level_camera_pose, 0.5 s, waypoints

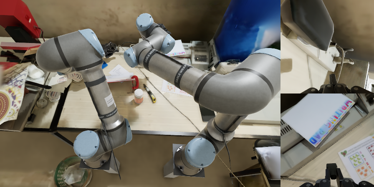R 102 721 707, 27 92 28, 76 -3 -65, 14. L -172 870 890, 72 53 45, 41 -85 34, 0. Camera 948, 0 86 51, 100 0 0
R525680427527592528576497435014 L457718473572553545541415534000

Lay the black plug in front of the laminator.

R539684414532590531570500429000 L457717473572553545541416534000
